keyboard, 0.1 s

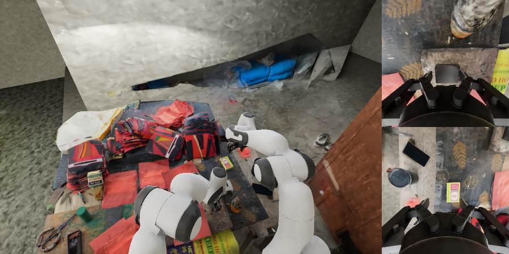R 313 1050 863, -7 100 -2, -94 -8 -33, 85. L 141 1139 538, 0 100 0, 23 0 -97, 73. Camera 1194, 0 69 73, 100 0 0

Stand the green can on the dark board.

R> d25 r9 s7 L> z12
